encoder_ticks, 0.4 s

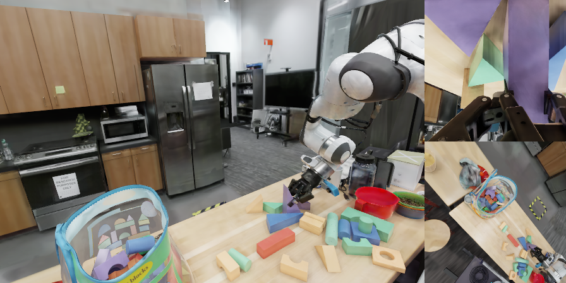R joints 31 32 -53 -135 89 111 -148, 505 -44 72, 34 63 -70, -88 48 0, 32. Camera 59 635 585, 79 -55 -28, -59 -81 -7
2406,2408,1441,516,3057,3310,360,32

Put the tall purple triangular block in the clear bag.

2423,2384,1423,511,3035,3321,379,0
